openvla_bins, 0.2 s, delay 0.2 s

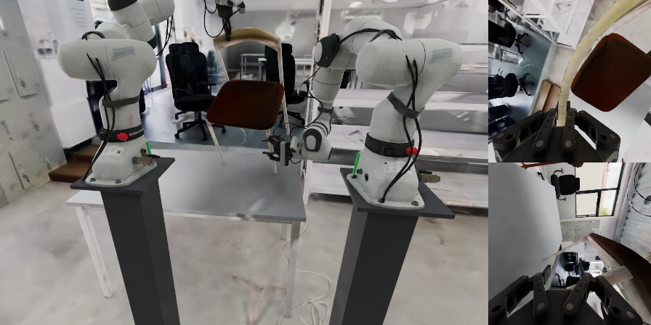R 105 -86 1417, -86 -13 49, -6 -93 -35, 66. L -86 -663 1407, 5 61 79, 21 77 -60, 18. Camera 1476, 0 -91 -42

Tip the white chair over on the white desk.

139 122 141 128 129 129 188 130 128 129 128 117 123 1
